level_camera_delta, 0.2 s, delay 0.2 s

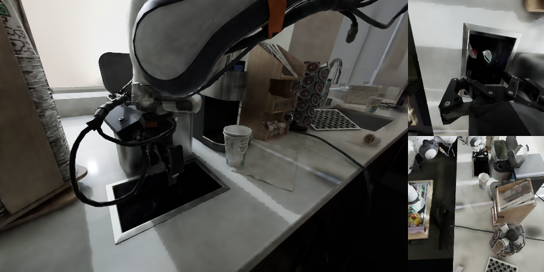R -90 260 329, 0 100 0, -65 0 76, 88. Camera 320, 2 42 91, 100 -5 0

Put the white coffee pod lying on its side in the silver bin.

R503497499500500500499
